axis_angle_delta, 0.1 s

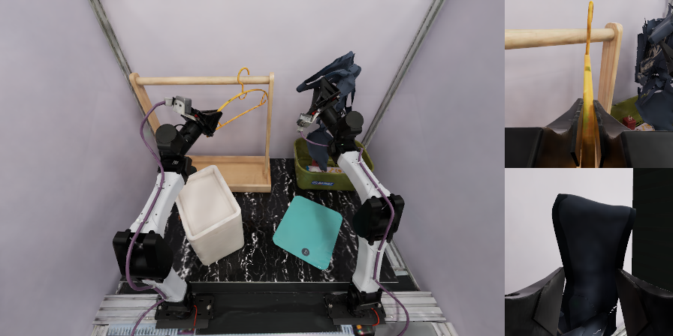R 573 -184 563, 66 54 52, -60 -5 80, 55. L 480 176 516, 73 -55 40, -63 -78 6, 11. Camera -115 55 869, 69 0 -73, -1 -100 -1

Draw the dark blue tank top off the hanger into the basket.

right position: -0.3 -2.9 -0.9; rotation: 0.11 -0.70 -0.71 5.0; gripper: 3.8
left position: 1.9 -1.8 0.2; rotation: -0.14 -0.97 -0.19 0.9; gripper: 0.0
